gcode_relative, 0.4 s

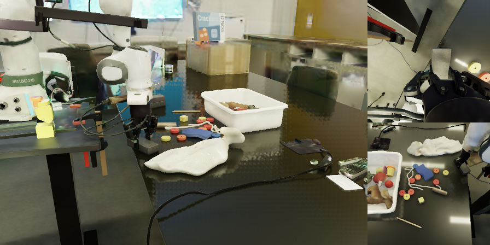R 369 -114 18, 0 0 -100, 89 46 0, 50. Camera 195 -1127 463, 30 90 -33, 95 -31 0

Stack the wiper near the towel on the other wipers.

G91 G1 X-5.0 Y8.0 Z59.5 A0.5 B1.3 C-0.4 S10.6
